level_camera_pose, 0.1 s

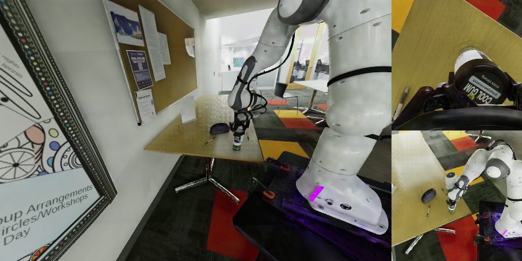R 269 451 798, 2 100 -1, -97 2 -25, 65. Camera 590, -3 45 89, 100 7 0
R567613450502600499403502475065

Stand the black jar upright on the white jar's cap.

R566614451500600500403500475025
